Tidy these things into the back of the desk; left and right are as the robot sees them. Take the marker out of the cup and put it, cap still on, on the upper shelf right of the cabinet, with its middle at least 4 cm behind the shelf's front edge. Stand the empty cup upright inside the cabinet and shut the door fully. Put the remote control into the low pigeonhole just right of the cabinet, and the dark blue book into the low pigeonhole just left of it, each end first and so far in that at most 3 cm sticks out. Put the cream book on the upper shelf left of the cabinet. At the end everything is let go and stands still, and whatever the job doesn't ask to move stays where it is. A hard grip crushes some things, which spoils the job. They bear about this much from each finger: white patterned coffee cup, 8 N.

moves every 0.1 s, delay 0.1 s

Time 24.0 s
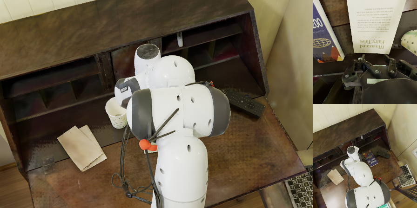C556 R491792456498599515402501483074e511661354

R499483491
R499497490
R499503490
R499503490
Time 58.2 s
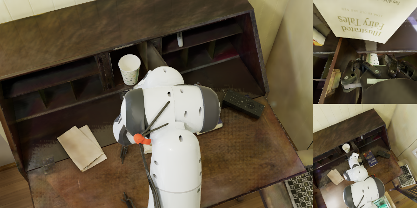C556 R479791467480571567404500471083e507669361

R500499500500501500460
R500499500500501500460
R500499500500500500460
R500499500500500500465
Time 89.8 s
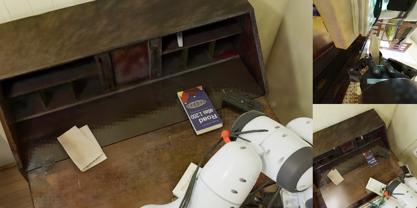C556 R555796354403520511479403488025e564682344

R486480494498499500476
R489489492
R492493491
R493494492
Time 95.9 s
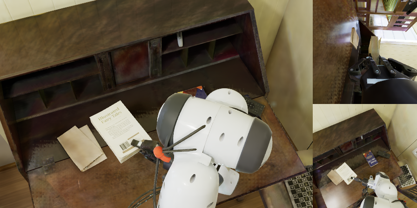C556 R476769396411505545494400498025e525650337

R467487511497506499490
R467487512497507499490
R464486515497508499490
R470489510497506499490
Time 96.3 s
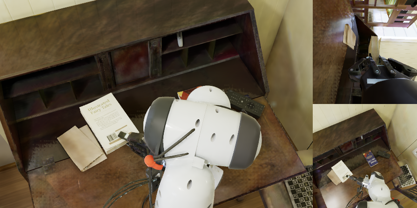C556 R465766402413504550496400499025e519648336

R469489510497506499490
R468488512497507499490
R465487515497508500490
R471490509497506499490
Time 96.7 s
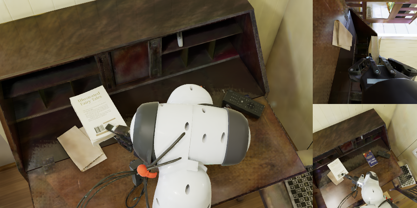C556 R453762408416502555498400500025e513647334

R470490510497506499490
R470490514497506499490
R466488519497507500490
R472490515498505499490
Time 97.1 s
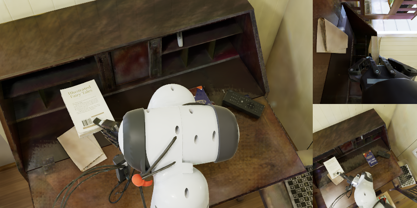C556 R445760412419501559499400501025e509646333

R473493520498505499490
R476495526497505499490
R477497531497505499490
R477501538497503499490
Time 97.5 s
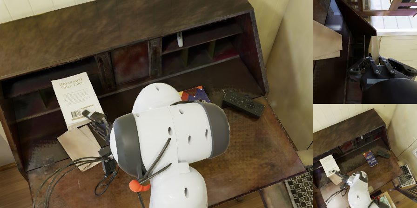C556 R436756419421500562500400501025e505647334

R478506542498502499490
R482511542497502499490
R484514545497503499490
R483516547497502499490
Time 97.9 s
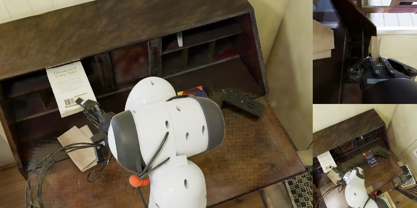C556 R431755430421500562501400500025e504649338

R484515544497502499490
R483515545497502498490
R482515545498501498490
R483515543498501498490
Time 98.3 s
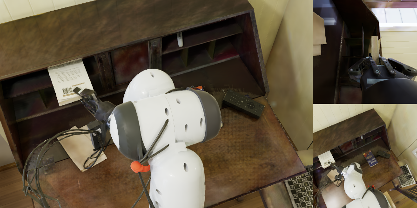C556 R427756444422499563501400500025e504655347

R484515539
R486516533497501498490
R489517527497501498490
R491516522497500498490
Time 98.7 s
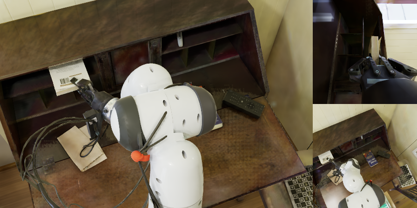C556 R423758453422498563502400499025e503659352

R493514517498500498490
R495516513
R496517508
R496519506498500497490
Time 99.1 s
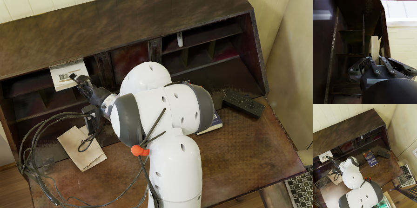C556 R422759457423498564502400499025e503662355

R496519504499499497490
R496519504
R497517502
R498514501
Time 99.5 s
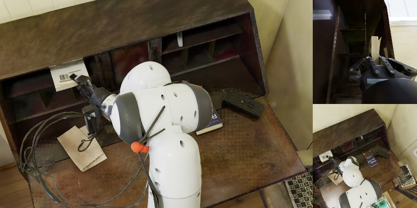C556 R422762458423498564503400500025e503664357

R498511500
R498509499
R498508498500499497490
R498508498
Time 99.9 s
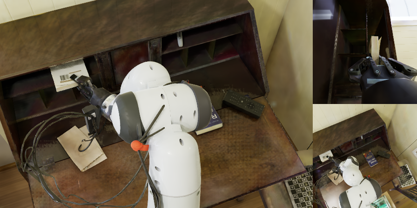C556 R421763459422499563502400500025e502665358

R499506499
R500504500
hold
hold
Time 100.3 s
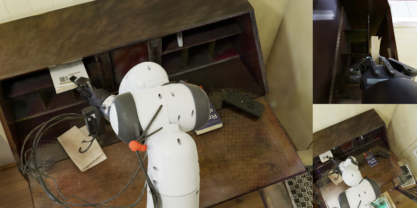C556 R421764458422500563500400500025e502665358

hold
hold
R501501499500501500526
R501501499500501500526
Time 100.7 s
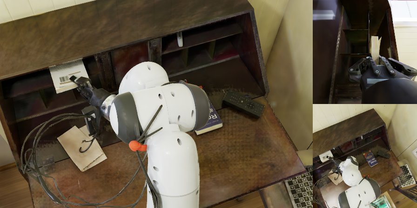C556 R421764459422500563500400500025e502665358

R501501499500501500526
R501501499499501500518
R501502498499501500510
R501502498
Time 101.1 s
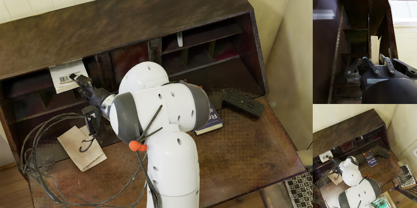C556 R421764459422500563500400499050e502665358

R501502498
R501502498
R501502498
R500501498
R500501499
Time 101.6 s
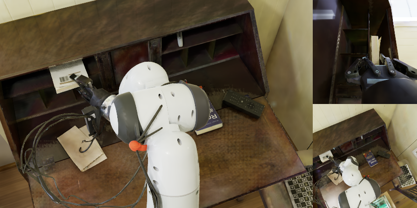C556 R421765459423500563500400500050e502665358

hold
hold
R505498488499500498500
R511497476498500497500
R516496466497500496500
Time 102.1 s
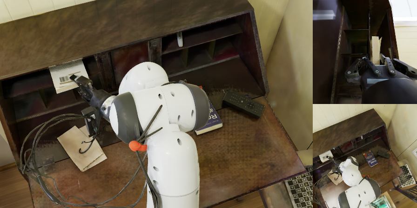C556 R421766457423501563500400501050e502664357

R520492461497500495500
R517491464496500494500
R513490469495500492500
R508490479496500494460
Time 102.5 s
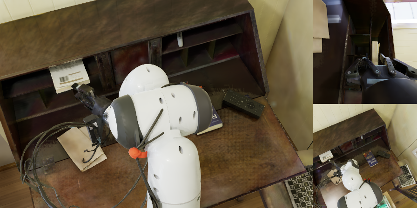C556 R425766447423508563494400505050e502659352

R505490487497500497460
R504491493498500499460
R504495497498500500470
R503496499498500501478
